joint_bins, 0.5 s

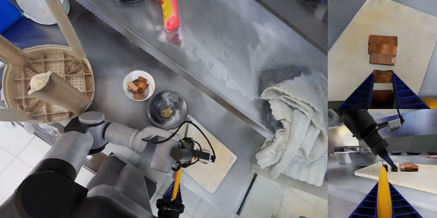R joints 39 -28 40 -91 -12 -64 -105, 151 -123 34, 92 36 16, 36 -93 0, 19. L joints -37 20 -48 -117 33 76 86, 299 -115 32, 24 -60 -77, -93 -37 0, 35. Camera 213 147 760, 24 -5 -97, 56 -81 18

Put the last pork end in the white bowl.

128 128 128 128 128 128 128 0 112 126 142 110 141 157 116 83
